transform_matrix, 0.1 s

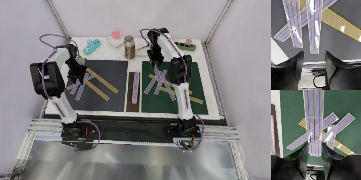R 418 -160 92, 6 2 -100, 26 -97 0, 27. L 305 346 72, -2 0 -100, -15 -99 0, 44. Camera -199 -35 866, 49 1 -87, 1 -100 -1
right matrix: 0.965 0.256 0.058 0.418 0.256 -0.967 0.020 -0.160 0.061 -0.004 -0.998 0.092; gripper: 0.027
left matrix: 0.989 -0.149 -0.017 0.305 -0.149 -0.989 -0.001 0.346 -0.017 0.004 -1.000 0.072; gripper: 0.044

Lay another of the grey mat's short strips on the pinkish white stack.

right matrix: 0.967 0.241 0.082 0.392 0.239 -0.970 0.035 -0.162 0.088 -0.014 -0.996 0.156; gripper: 0.020
left gripper: 0.045
